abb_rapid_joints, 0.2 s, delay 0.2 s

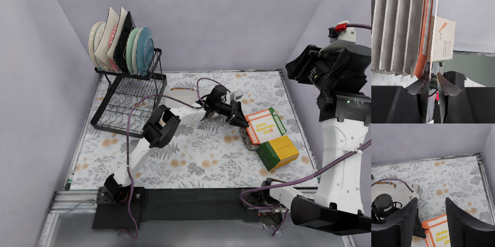R joints -12 65 86 -35 -15 7, 337 -326 425, 97 5 -23, 1 -98 -17, 39. L joints -47 149 115 11 58 -64, 302 -244 110, -27 -94 -21, -16 -17 97, 11. Camera -140 6 849, 52 3 -86, 2 -100 -2
T_ROB_R: MoveAbsJ [-12.1,64.6,85.7,-34.9,-14.9,7.4], vmax, fine, tool0;
T_ROB_R: g_MoveTo 39.1;
T_ROB_L: MoveAbsJ [-47.0,149.0,114.8,10.6,57.8,-63.9], vmax, fine, tool0;
T_ROB_L: g_MoveTo 11.0;

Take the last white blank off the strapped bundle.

T_ROB_R: g_MoveTo 38.8;
T_ROB_L: MoveAbsJ [-42.8,141.8,106.9,11.4,61.7,-59.8], vmax, fine, tool0;
T_ROB_L: g_MoveTo 15.5;
